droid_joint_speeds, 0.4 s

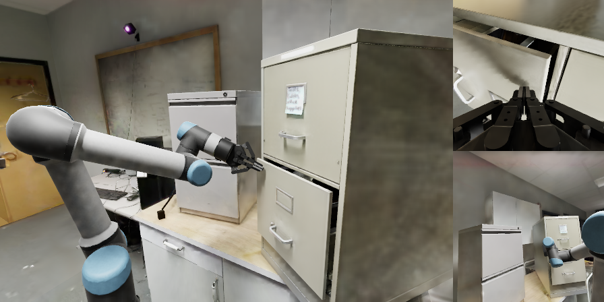R joints -209 -102 125 -170 -126 -86, 428 -248 413, 31 -84 -44, 41 -30 86, 1. Camera -263 -572 650, 82 53 -23, 54 -84 -4

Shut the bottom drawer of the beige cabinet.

[-0.02, 0.10, -0.08, -0.03, 0.02, -0.01, 1.00]
